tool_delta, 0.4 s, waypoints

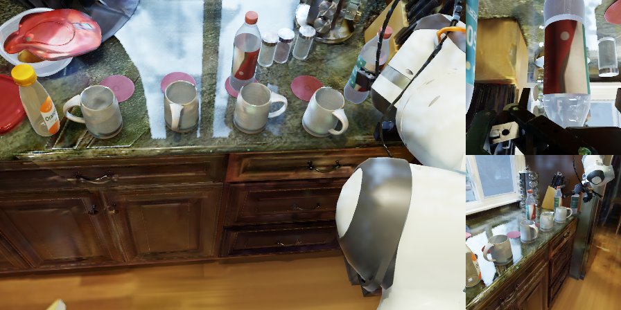R 403 716 706, -5 53 85, -100 0 -6, 88. Camera 1091, 8 84 54, 100 -9 0

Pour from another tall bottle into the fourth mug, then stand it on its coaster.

R500501560500500500500
